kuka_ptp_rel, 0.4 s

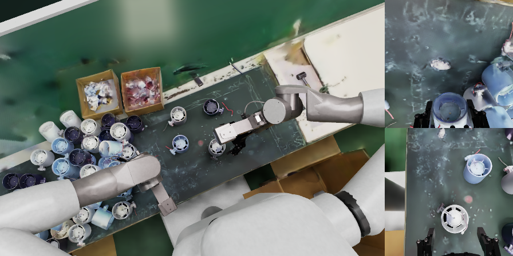R joints 84 73 -113 -129 39 31 31, 261 -120 98, 2 50 -86, 100 -4 0, 70. L joints -102 36 132 -124 19 9 -64, 291 161 56, 16 15 -98, -14 98 12, 56. Camera 152 48 983, 21 -9 -97, -40 -91 0

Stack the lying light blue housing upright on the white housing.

L: PTP_REL {A1 -2.39, A2 0.03, A3 -2.40, A4 -1.55, A5 -3.06, A6 -0.45, A7 -2.26}
L: GRIP(40.5)
